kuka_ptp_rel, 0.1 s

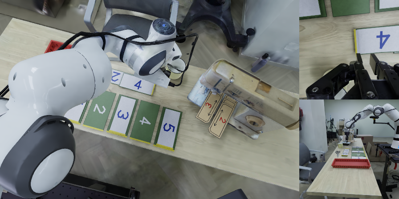R joints -2 51 -22 -81 23 128 -22, 688 -235 139, 0 0 -100, 15 99 0, 22. Camera 302 -248 910, 34 1 -94, 21 -98 6

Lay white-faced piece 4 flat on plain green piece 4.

PTP_REL {A1 0.01, A2 0.05, A3 0.06, A4 0.11, A5 -0.07, A6 0.00, A7 -0.18}
GRIP(21.9)
